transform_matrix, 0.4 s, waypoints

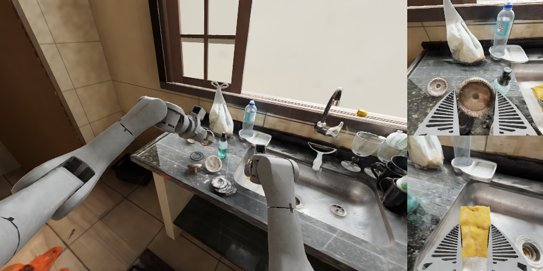R 631 -228 9, 69 -23 -69, -25 -97 7, 60. L 729 12 129, 65 -35 -67, -51 -86 -5, 82. Base. Camera 51 23 583, 84 0 -55, 0 -100 0
right matrix: 0.682 -0.253 0.686 0.631 -0.130 -0.965 -0.227 -0.228 0.720 0.066 -0.691 0.009; gripper: 0.060
left matrix: 0.555 -0.514 0.654 0.729 -0.375 -0.856 -0.355 0.012 0.743 -0.049 -0.668 0.129; gripper: 0.082
base: 0.000 0.000 0.000

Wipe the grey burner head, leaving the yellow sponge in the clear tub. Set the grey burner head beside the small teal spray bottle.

right matrix: 0.718 -0.320 0.618 0.636 -0.215 -0.947 -0.240 -0.238 0.662 0.039 -0.749 -0.004; gripper: 0.050
left matrix: 0.542 -0.569 0.619 0.748 -0.468 -0.816 -0.340 0.014 0.698 -0.105 -0.708 0.117; gripper: 0.072
